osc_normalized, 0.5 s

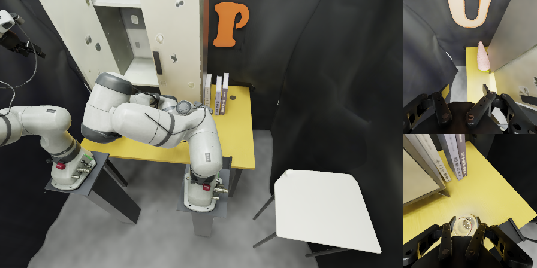R 357 -275 170, 42 -21 -88, -46 -89 0, 58. L 347 541 585, 48 -2 -88, -1 -100 2, 88. Camera -384 -383 1105, 59 9 -80, 15 -99 0

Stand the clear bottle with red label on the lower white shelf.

[-0.006, 0.014, 0.422, 0.013, 0.010, 0.003, -0.30, 0.000, 0.000, 0.000, 0.000, 0.000, 0.000, -1.00]
